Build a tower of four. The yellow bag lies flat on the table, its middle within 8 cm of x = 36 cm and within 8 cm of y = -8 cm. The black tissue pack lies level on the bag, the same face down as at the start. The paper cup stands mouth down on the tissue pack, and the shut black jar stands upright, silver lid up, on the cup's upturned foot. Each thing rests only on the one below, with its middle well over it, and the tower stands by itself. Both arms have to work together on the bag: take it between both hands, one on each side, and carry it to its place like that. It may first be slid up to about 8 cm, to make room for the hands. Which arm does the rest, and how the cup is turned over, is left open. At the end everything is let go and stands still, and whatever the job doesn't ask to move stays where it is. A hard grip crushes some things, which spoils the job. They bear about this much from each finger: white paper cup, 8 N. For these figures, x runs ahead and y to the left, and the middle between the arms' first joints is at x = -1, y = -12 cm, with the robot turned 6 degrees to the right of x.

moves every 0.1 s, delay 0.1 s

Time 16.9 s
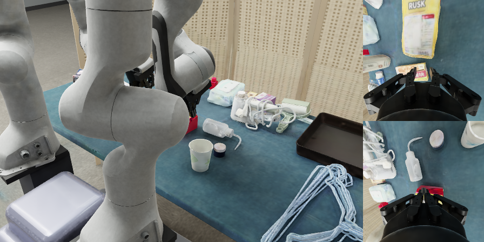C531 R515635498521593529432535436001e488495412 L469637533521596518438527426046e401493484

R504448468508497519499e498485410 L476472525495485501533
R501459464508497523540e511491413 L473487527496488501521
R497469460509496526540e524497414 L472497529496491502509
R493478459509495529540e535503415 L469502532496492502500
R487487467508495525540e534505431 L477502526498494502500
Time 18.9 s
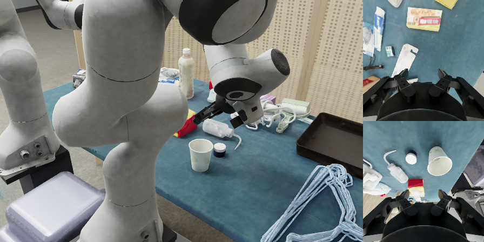C531 R523621466454573551425499433085e507502355 L426625568510599507466510407085e380491483

R514496491505500513500e513508495 L474505537499495505500
R515496491505500513500e515509497 L472506539499495505500
R516497490505500513500 L470506539498494505500
R516499486505499515500 L466505543498493505500
R516499490504500512500 L472505538499494505500
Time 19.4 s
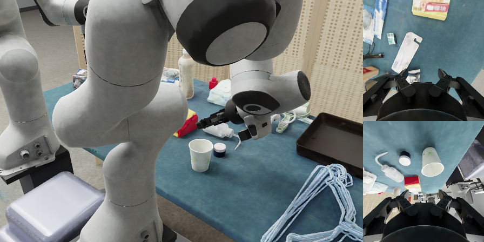C531 R524621459441560554428490432085e510506351 L415625578508600504471506404085e384491487

R518499489505500513500 L470505539499495506500
R518499488505500513500 L469506539498495506500
R519499484505499515500 L466505543497494505500
R518500487504499511500 L472506537498495505500
R520502481505499514500 L471506538499495506500
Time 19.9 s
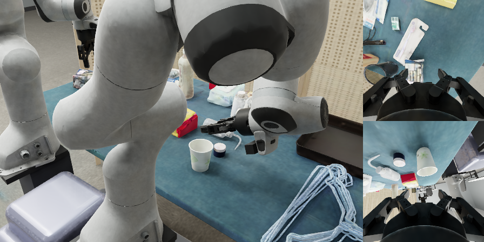C531 R526620453431545557430483430085e516511348 L404624587505600501477503403085e389493492

R521504474506497518500 L471507538499495506500
R523506469506496521500 L478507532499496505500
R526508467507497522500 L485507525499497504500
R523509477486503529500 L493507519500498503500
R518509487464508536500 L498507514500498503500
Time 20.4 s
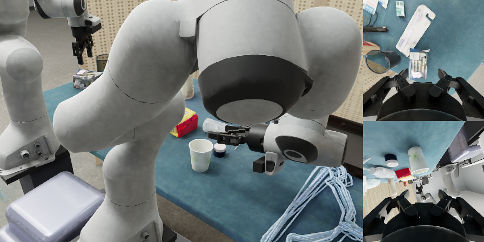C531 R530619444422521560437472428085e523519343 L396624595502600500481500402085e394495497

R513509494446509542500 L499506512
R511506498438509544500e511480540 L499506512
R512504498434509544500e507473545 L499506511
R513503494432509543500 L499506508
R514502491431509543500 L500505504
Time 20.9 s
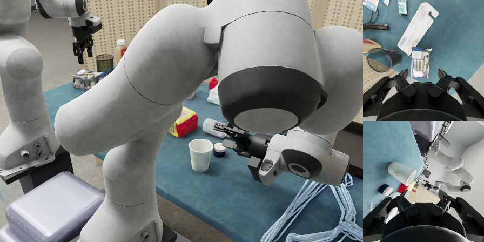C531 R530621444421510560467410473085e529523347 L395625597501600500482500402085e396496499

R514502490430509543500 L500502501
R515501490430510542500
R515500492431510542500e493473540 L501497499
R515499493431510542500e492477535 L501497498
R514498493431511543500 L501497498
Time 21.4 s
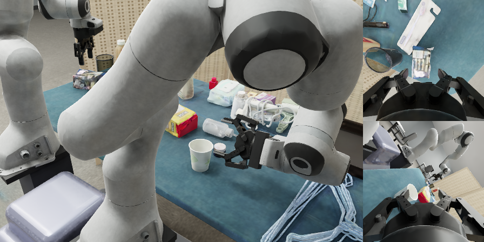C531 R530622443420512559527419552085e531517358 L395627599499600500482499402085e399497501

R514510493445509533500 L501497498
R514521494459506523500 L501497498
R515528495471504515500 L501497498
R516531497477504510500 L501498498
R517531499481503508500 L500498498
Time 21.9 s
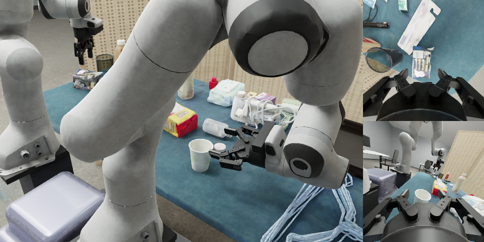C531 R530626442420513558554473580085e532516363 L395626599499600500482500402085e398497501

R517527500485503506500 L500499497
R518524500487502504500 L499500497
R518522499489501503500 L499501497
R518520498489501502500e511508515 L499502497
R518519497490500502500e510506516 L499502498
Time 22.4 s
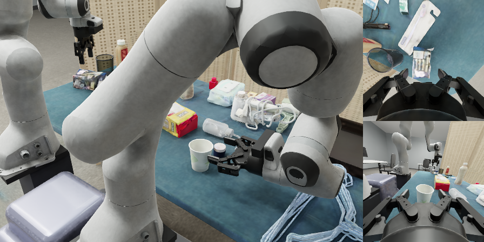C531 R529633442421513559558489580085e536520364 L396625599500600500482500402085e398497501

R518519497490500501500
R518517499490500501500
R519515500490501501500
R519513500492501500500
R519511499493501499500
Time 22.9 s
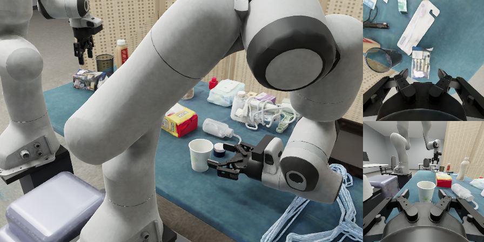C531 R529637442420513558558496581085e539522367 L395626598500600499483499402085e398497501

R519509499494501499500
R519508499494500498500
R519508499494500498500
R518507499494500498500
R516506499495500498500
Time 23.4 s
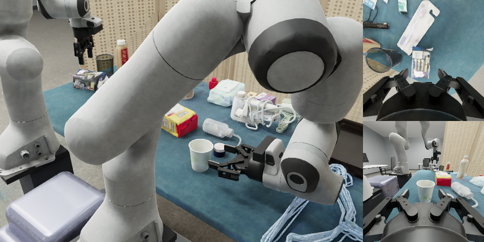C531 R531638442420514559559498581085e540523367 L395626598500600500483500402085e398497501

R510504499497500498500
R504502499
hold
R498499498
R498499498
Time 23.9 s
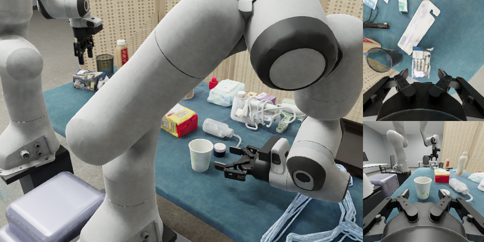C531 R534639442420517558559500581085e540523369 L395626598500600500483500402085e398497501

R498499498
R498499499
R498499499
R498499499
R498499499
R498499499
R498499499
R493499502 L499505504500502500500
R488500506 L499511508
R481502512 L498520510500503500500
R476502518 L497529511500504500500
R474502521 L496531510499503501500
R475503522 L496530509499503502500
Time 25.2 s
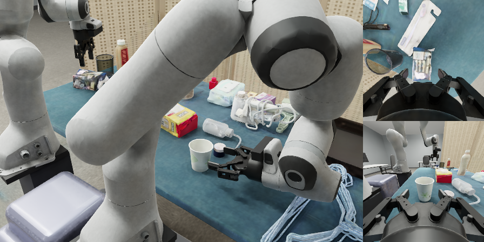C531 R529641444420517558559502581085e540523369 L396629599502600501481501402085e399498503

R477504521 L497522509499502502500
R480504520 L499513510
R487503516 L499506511
R489503514e502499513 L499503511
R491503514e502500513 L499502510
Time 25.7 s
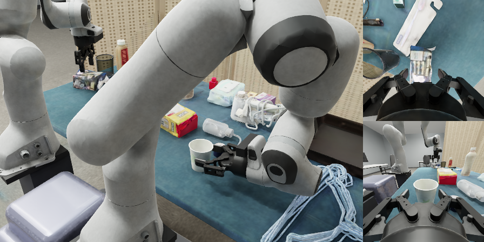C531 R520642449420518557558502581085e541523371 L395635599500600500481500402085e402501507

R494503511 L499503509
R494504510 L499504508
R495504509 L500504505
R496503507 L500503503
R496504507
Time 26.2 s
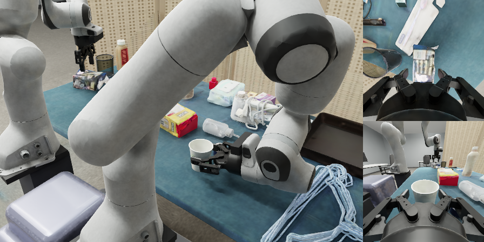C531 R518643452420518557558502581085e541523374 L395636601500600501479501402085e403502508

R495504508
R496504509 L501498498
R496504509 L500498498
R496504510 L500498498
R497504509 L500498498
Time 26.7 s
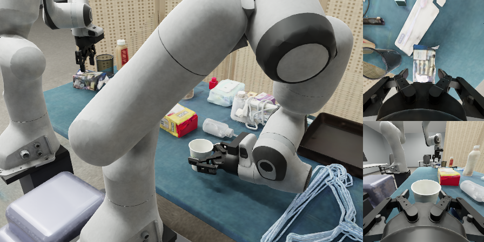C531 R516644453420518557558502581085e541523375 L395636602500600500479500402085e404502509

R498503508e504503508 L501498498
R499502508e503503507 L501498498
R500502507 L501498498
R500502506 L501498498
R501502505 L501498498
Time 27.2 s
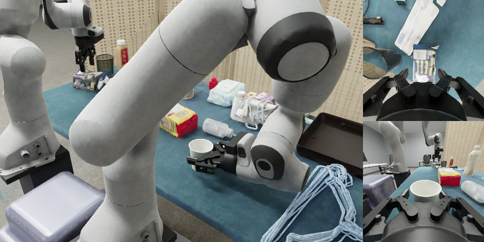C531 R515644454420518557558501581085e541523376 L395636602500600500479500402085e404502509

R501502504 L501498498
R501502503 L501498498
R501502502 L500499498
R502501502 L500500498
R502501501 L499501498
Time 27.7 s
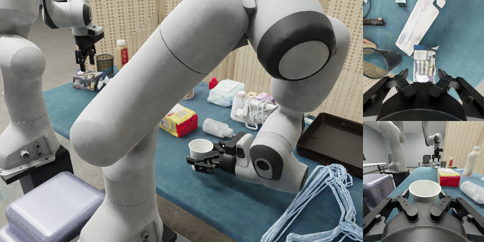C531 R515645455420518558559500581085e542523377 L395635602500600500479500402085e403502509

R502501501 L499501498
R502501501 L499501498
R502500501
R502500501
hold
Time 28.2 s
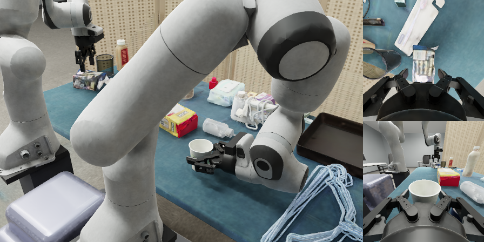C531 R515645455421518558559500581085e542523377 L395636601500600499479499402085e403502508

hold
hold
hold
hold
hold
R500500499500500501480 L499506501
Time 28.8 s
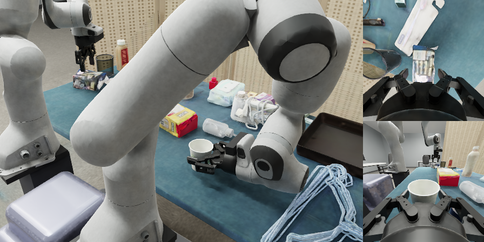C531 R515645455421518558559500581085e542524377 L395636601500600499479500402085e403502508

R500500499500500501480 L499511501
R500500499500500501481 L499522501
L500533502500501501500
L499542503
L498547504
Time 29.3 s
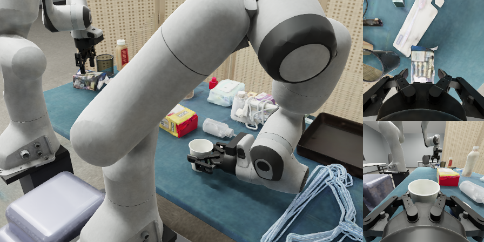C531 R515645455421518558559500581065e542524376 L395639600502600500479500402085e404503510

L498543505
L498536507
R500495499 L499524508
R500491499 L500514510
R500484499 L501508511
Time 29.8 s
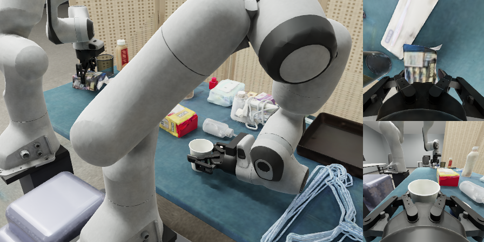C531 R515645455421517559559500580065e542524376 L394650599500600499478499402085e407508516

R500477499 L501507511
R501475499 L501507510501499500460
R501473499 L501507509500499500460
R500478499497501498500 L501507508500500500460
R498483498497501498500 L500508506500500501460
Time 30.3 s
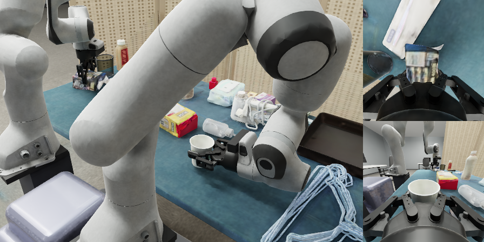C531 R516641456420514558559499581065e541522376 L395650600501600500478500402067e407508516

R496487497497500498500 L500500503499500501460
R494489497497500498500e485481508 L500491503499500501460
R493490497497501499500e485482508 L500476502499500501460
R493491497497501498500 L500466501
R494493496497500498500 L500459499
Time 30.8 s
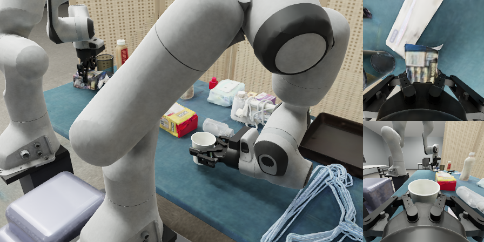C531 R516639456421514559560499580065e539520377 L395649602501600501478501402065e407508516

R497495497498499497500 L501457497
R500497498498499497500 L501460494
R502498501 L501466492
R501500502 L500472491
R501501502 L499477490
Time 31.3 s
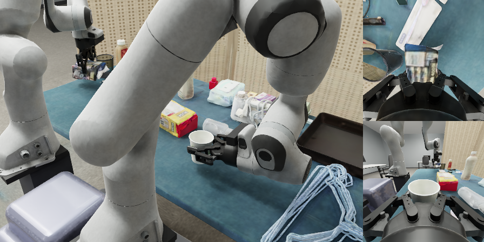C531 R515637455421518558559500580065e536516378 L395638604501600501477501403065e404504511

R500502501 L499480490
R500502501 L499481489
R501502501 L499481489
R501502501 L499480489
R501502501 L499483490
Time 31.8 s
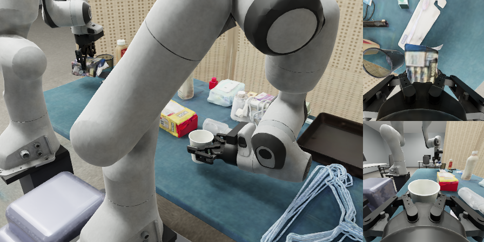C531 R515636455420519558559500581065e535515379 L395634604501600501477501403065e403502509

R501502501 L499486490
R501502501 L499488489
R501502501 L499490489
R501502501 L499490489
R501502500 L499491490
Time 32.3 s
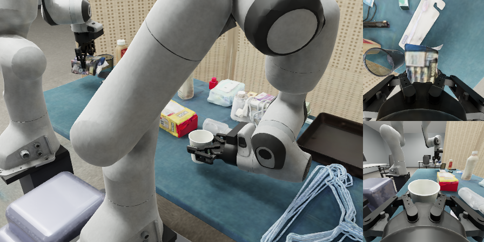C531 R515636455420518558559500581065e536515379 L395632603501600500478500402065e402501508

R502502500 L500494492
R503502500 L499497494
R504501500 L499500497
R504501500
R503501500 L499502501
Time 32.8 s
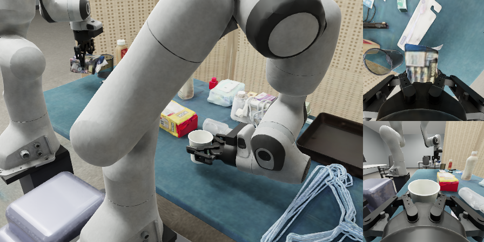C531 R515637455421517558559501581065e536516379 L395630601500600499479500402065e400499505

L500501503
L500501503
L500501503
L500501503
L500501503
L500501503
L500501503
L508500496501505501490
L516498489501510501490
L527497479501515500490
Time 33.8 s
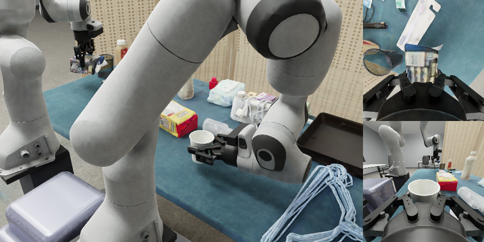C531 R515637455421517559560500580065e536516378 L395630600499600499476499403065e400499504

L535495469500519498490
L533493468500518497490
L533491465501520496490
L532489464501522496490
L528490467501520496490
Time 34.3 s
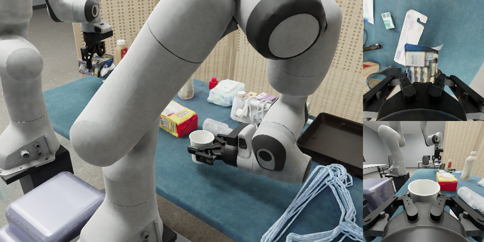C531 R515637455421517559560500580065e536516378 L407629593497600499457498410065e399497499

L530490465500520496490
L532491464500522497490
L528492468500520497490
L531492466500521497490
L532492465500522497490
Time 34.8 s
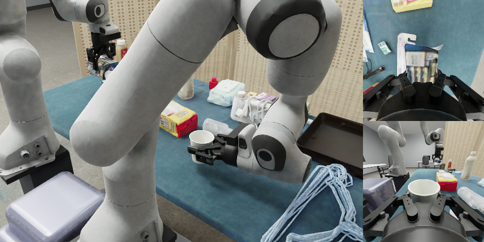C531 R515637455421517559560500580065e536516378 L418627582497600499437498423065e394494493

L528492469500520497490
L529491467500520497490
L530491466500522497490
L526492469500520497490
L528491467500521497490
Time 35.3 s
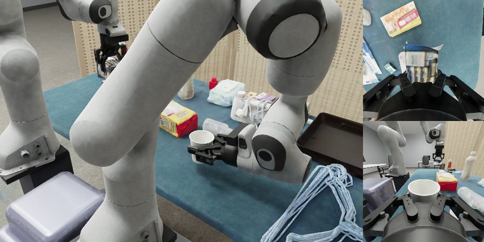C531 R515637455421517559560500580065e536516378 L430625573497600500420498440065e391492488

L529491465500522497490
L526492468499520497490
L528492466499521498490
L529493466499522498490
L525494469499520499490
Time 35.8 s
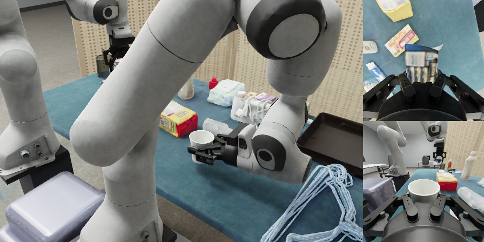C531 R515637455421517559560500580065e536516378 L442623562499600501408499461065e389491484

L526496467499521499490
L527498466499522499490
L523498469499520499490
L525499467499520499490
L527499467499522499490
